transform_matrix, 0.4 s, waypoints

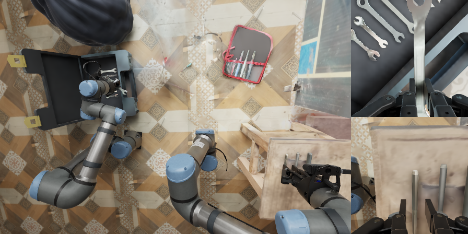R 193 -534 555, 0 0 -100, 11 -99 0, 26. L 397 348 141, 0 0 -100, 83 -56 0, 13. Camera 470 -143 1175, -21 9 -97, 10 -99 -12
right matrix: 0.994 0.111 -0.005 0.193 0.111 -0.994 -0.003 -0.534 -0.005 0.003 -1.000 0.555; gripper: 0.026
left matrix: 0.565 0.825 0.000 0.397 0.825 -0.565 0.000 0.348 0.000 0.000 -1.000 0.141; gripper: 0.013

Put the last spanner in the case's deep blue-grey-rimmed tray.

right matrix: 0.994 0.111 -0.005 0.193 0.111 -0.994 -0.003 -0.534 -0.005 0.002 -1.000 0.555
left matrix: 0.171 0.985 0.000 0.286 0.985 -0.171 0.000 0.425 0.000 0.000 -1.000 0.126; gripper: 0.000
